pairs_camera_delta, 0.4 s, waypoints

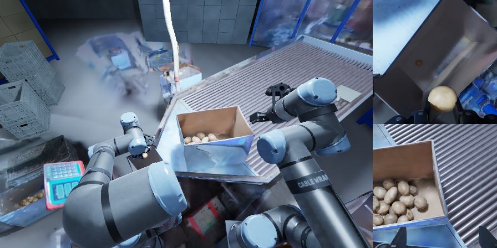R 333 -9 710, 0 24 97, 100 0 0, 88. L -258 184 963, 1 67 74, -26 72 -65, 31. Camera 973, -1 -67 -74

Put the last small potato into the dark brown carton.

L: position x=+0 y=+0 z=+0 grip=+20
